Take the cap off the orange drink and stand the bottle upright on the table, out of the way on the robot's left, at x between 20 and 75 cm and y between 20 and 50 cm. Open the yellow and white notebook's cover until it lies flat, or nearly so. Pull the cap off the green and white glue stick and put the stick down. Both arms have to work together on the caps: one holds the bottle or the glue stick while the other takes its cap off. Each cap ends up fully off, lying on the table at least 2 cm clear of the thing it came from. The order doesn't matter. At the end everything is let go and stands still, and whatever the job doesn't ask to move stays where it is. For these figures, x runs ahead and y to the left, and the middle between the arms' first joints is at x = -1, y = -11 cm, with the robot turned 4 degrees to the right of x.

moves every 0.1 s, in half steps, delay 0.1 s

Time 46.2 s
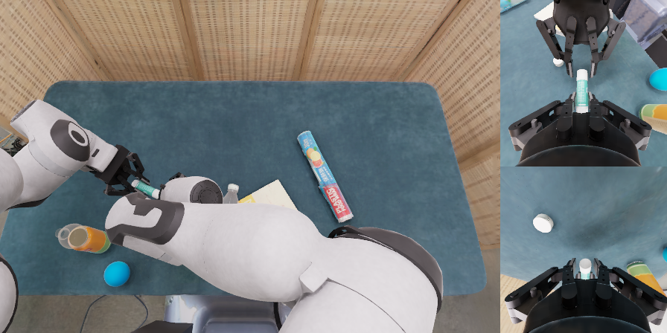C570 R437700304448582524458500409034e527577238 L424700309546586479459499409023e422564239

R500502500500498500471
R501500501500498500477
R501500501500498500477
R501500501500498500477
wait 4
R513500496 L494500503
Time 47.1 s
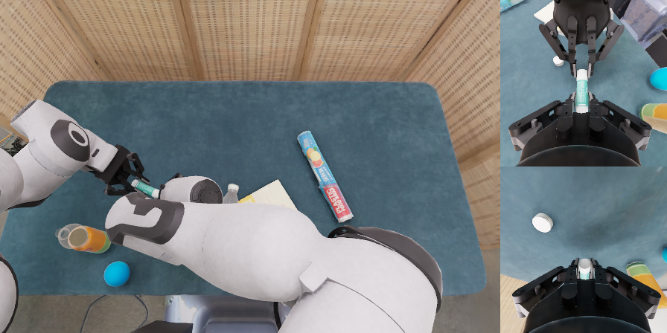C570 R437700304448582524459500409023e527577239 L424700309545587479459499409023e422564239

R522500491 L489500506
R534500485 L483500509
R544500481 L475500512
R555500475 L469500515
R563500472 L461500518
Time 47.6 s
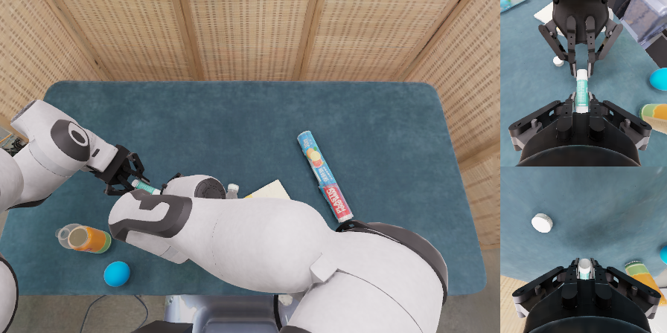C570 R437700303446581522460498408023e530578241 L424700309546586478459499409023e422564239

R572502469503502494490 L452502523
R580506466501502493490 L442502528
R583512466503502491490 L434510531504500504490
R587520465501504490490 L426516537506498506490
R581532465503502489490 L424530535506498506490
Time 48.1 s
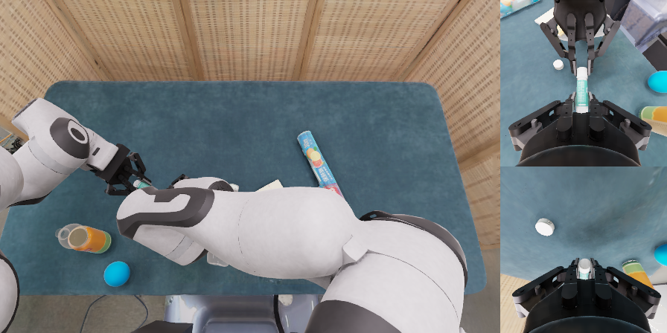C570 R443700302445580523460498408023e538579244 L422699310547586478458500409023e421565240

R558536469500502492490 L447538521
R524522473 L473532513
R505518477 L492532511
R497514480 L499528513
R497514483 L500526514
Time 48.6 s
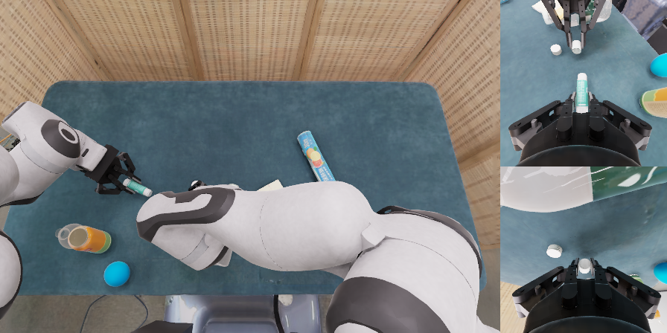C570 R451706300448582523460500409023e543581247 L416705311546586479458500409023e419568244

R498512484 L500522514
R498512487 L503520514
R498510490 L503520514
R497508492 L504520515
R496506493 L504520515
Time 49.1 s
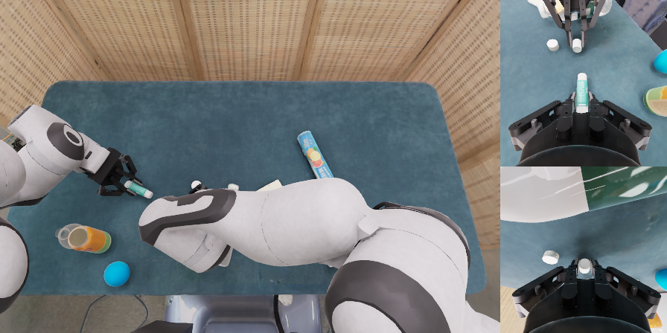C570 R451710299448583522460500408023e544584250 L415708311546586478458499409023e418570246

R496500493 L504514515
R494498494 L504508515
R494498494 L504504515
R496498493 L506502517
R496498493 L506500514
